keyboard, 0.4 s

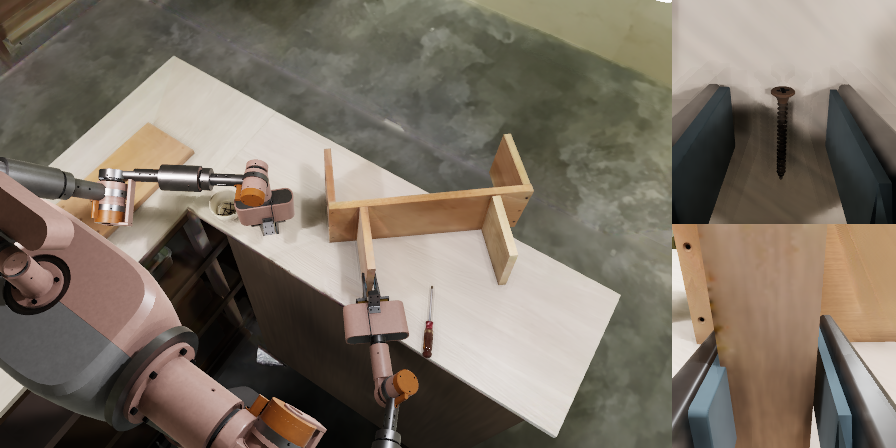R 78 1279 564, -9 9 99, 100 1 9, 19. L -183 1348 741, 0 100 0, -98 0 -17, 30. Camera 1362, 0 87 49, 100 0 0

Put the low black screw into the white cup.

R> x5 L> f4 x1
